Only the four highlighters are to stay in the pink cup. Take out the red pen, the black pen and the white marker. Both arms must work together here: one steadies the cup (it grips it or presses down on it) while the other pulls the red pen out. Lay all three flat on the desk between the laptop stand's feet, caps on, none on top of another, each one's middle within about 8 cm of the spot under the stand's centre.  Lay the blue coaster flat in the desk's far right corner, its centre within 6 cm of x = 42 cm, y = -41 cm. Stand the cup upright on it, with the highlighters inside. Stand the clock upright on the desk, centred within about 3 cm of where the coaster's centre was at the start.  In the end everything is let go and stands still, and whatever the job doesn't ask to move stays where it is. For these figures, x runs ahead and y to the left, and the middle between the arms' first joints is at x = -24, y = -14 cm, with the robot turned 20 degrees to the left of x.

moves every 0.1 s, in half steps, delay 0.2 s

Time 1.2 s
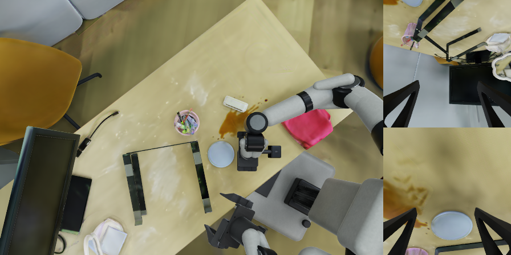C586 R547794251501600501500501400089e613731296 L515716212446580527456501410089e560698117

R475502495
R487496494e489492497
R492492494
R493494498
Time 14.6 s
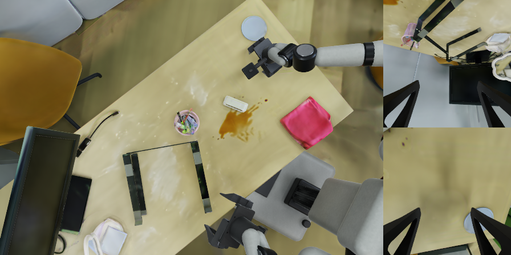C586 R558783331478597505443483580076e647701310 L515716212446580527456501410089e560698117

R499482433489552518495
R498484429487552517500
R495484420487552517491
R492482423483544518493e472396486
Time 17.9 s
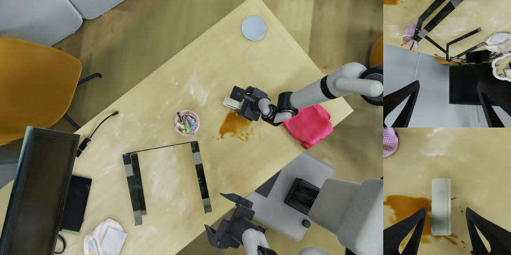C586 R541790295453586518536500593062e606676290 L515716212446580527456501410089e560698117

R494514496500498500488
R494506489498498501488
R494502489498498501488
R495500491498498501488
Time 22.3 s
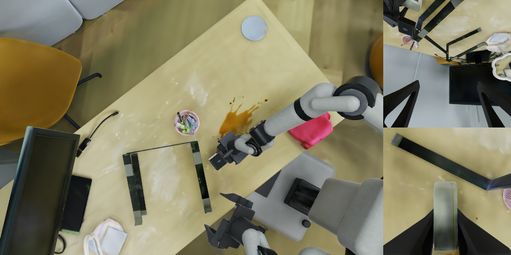C586 R526791247460587470438499578028e593681283 L515716212446580527456501410089e560698117

R499508490498496501528
R498504492498496501528
R499502492500498500519
R501502491
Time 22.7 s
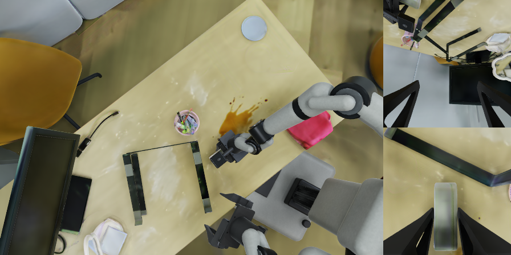C586 R526794248460587470438499579044e593683284 L515716212446580527456501410089e560698117

R501502491
R500502494
R502502493
R501502496
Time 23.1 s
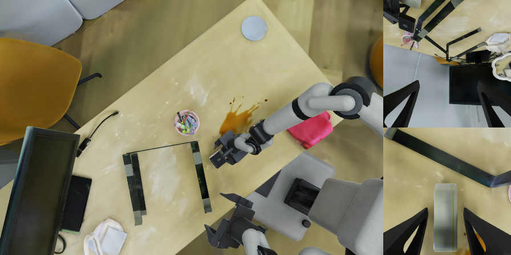C586 R526794248460587470438499578054e593683283 L515716212446580527456501410089e560698117

hold
hold
hold
hold
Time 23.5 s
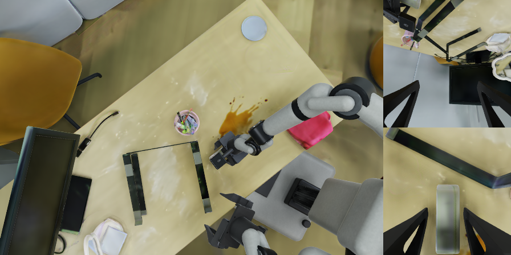C586 R526794247461587469437499578054e593683283 L515716212446580527456501410089e560698117

R503478503
R506456506
R511432513
R510422524
R502436533496504508500e549464528
R491454539492506513500e548488537
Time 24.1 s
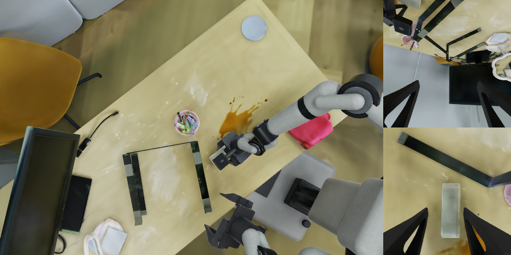C586 R529787248461587469437500577054e596678284 L515716212446580527456501410089e560698117

R487486563484512522510
R487506576480514530510
R482518594474518538513
R476518609472520543509
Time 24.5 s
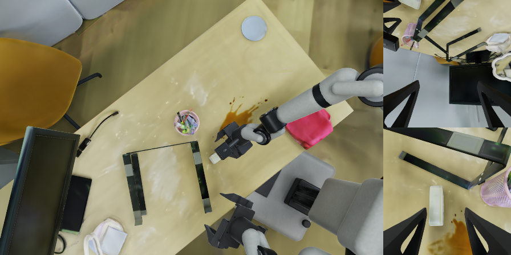C586 R525778255448578464440497580061e604676290 L515716212446580527456501410089e560698117

R480524601471520545513
R483524585471520545509
R492530566471518541515e526614521
R498534558472516538511e522616510
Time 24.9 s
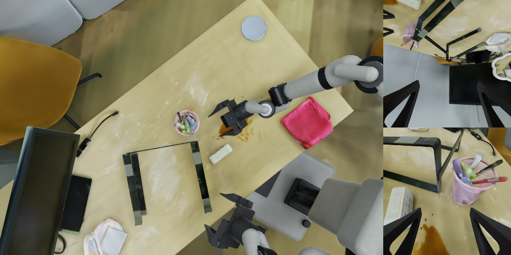C586 R518780276420545460454495588078e612694298 L515716212446580527456501410089e560698117

R496534539480514530506
R495536523485510519500
R475518493491502511500
R465510482495498504500
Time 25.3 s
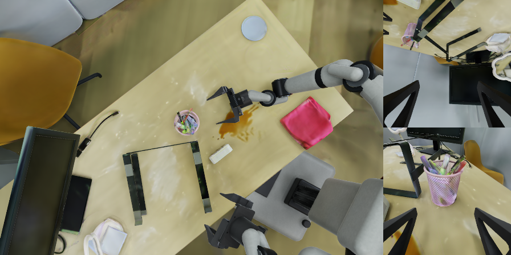C586 R517786286409522465463498593089e614710300 L515716212446580527456501410089e560698117

R475502489
R489498499
R497498503
R499498503
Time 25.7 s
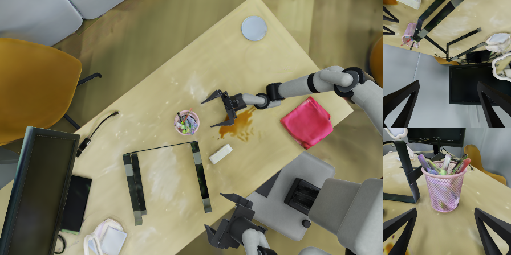C586 R513788283409518463463500593089e611716297 L515716212446580527456501410089e560698117

R499498503
hold
R482506491
R467514481
R445512467
R436514458
R445508465
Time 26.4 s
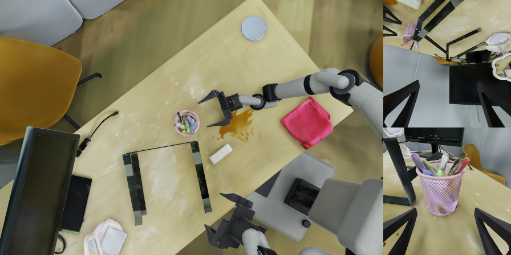C586 R508789283408518464464499593089e608718295 L515716212446580527456501410089e560698117

R459502471
R473504481
R477502488
R479502488
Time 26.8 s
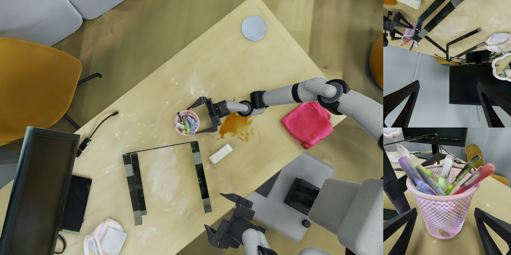C586 R498790277408518464463500593089e601722290 L515716212446580527456501410089e560698117

R479500488
R489502491500500500494
R496500495501500502494
R500502500500500500488
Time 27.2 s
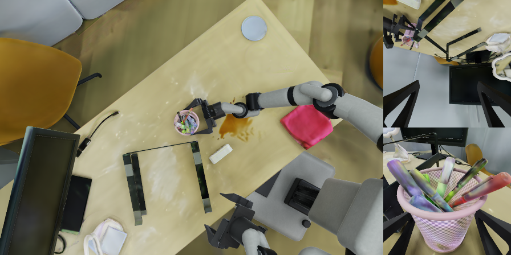C586 R494790276409518464463500593088e599723287 L515716212446580527456501410089e560698117

R500502500500500500488
R501502502500500500494
R500502500500500500494
R502488499500500500494
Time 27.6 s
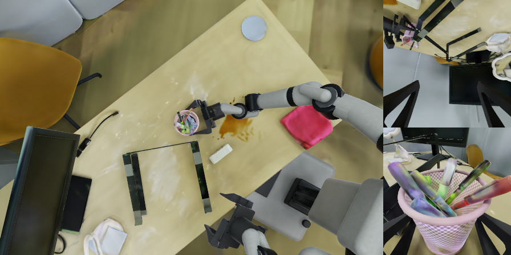C586 R494790275409518464463500593084e599723287 L515716212446580527456501410089e560698117

R502476499500500500504
R502472499
R496466514
R496474514
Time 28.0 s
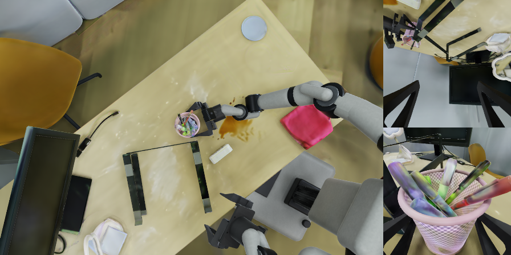C586 R495790273409518462461501592084e599722288 L515716212446580527456501410089e560698117

R497486511
R500496506
R499496504
R499496504
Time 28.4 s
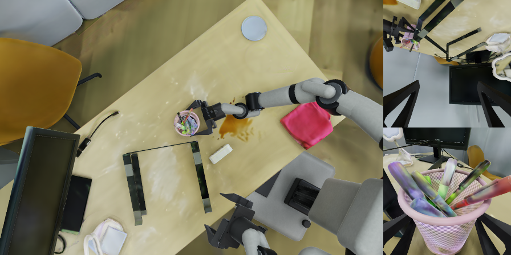C586 R494787274409518463462501592084e600720289 L515716212446580527456501410089e560698117

R499496504
R499496504
R499494503
R499496503
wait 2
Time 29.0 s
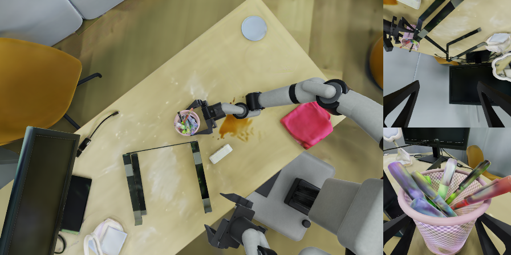C586 R494786275409518463463500593084e600720290 L515716212446580527456501410089e560698117

hold
R512500505500494500500 L500500500500500500460
R523500507500488500500 L500500500500500500460
R540500514500480500500 L500500500500500500460
R551500515500474500500 L500500500500500500473
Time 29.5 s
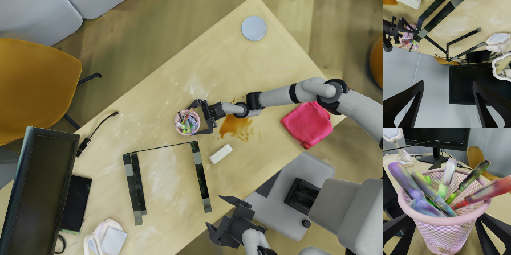C586 R495786275409518461461500592084e601719290 L515716212446580527456501410065e560698117

R558500517500472500500 L500500500500500500489
R561502520500472500500
R550502517500476500500
R540502514500480500500
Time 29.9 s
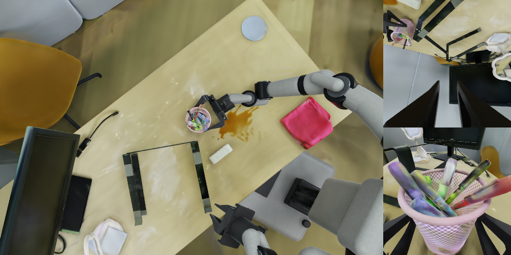C586 R506786278418518446445500583084e605718294 L515716212446580527456501410027e560698117

R528510510500486500500
R521518508500490500500
R513526500
R506526494
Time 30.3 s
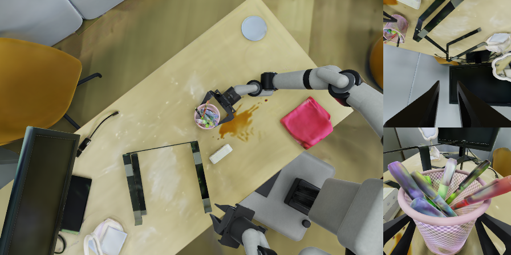C586 R512786281425518436435499576084e608718296 L515716212446580527456501410027e560698117

R499516485
R498512486
R498508488
R500504494
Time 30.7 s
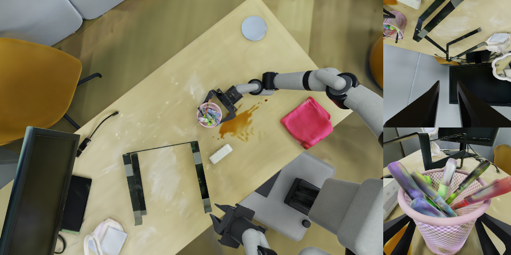C586 R514790282426518436435500576084e608722294 L515716212446580527456501410027e560698117

R502502493
R501502491
R502504493
R503504495
R502502493
R500502494
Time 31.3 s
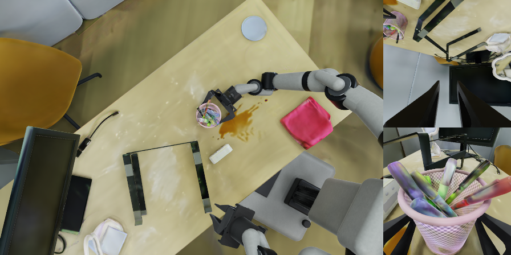C586 R513790282426518435434499575084e607722294 L515716212446580527456501410027e560698117

R501502496
R501502496
hold
hold
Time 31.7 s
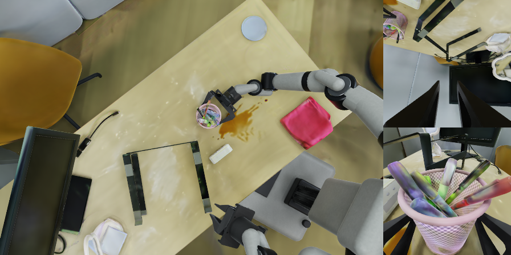C586 R513790281426518435434499575084e607722294 L515716212446580527456501410027e560698117

L497498499e500500500
L491492497506496498500e501502497
L479484492511490494500e503504497
L467474488518484492500e503508495
L455464483524478490500e504510494
L448460477529474486500e504514492
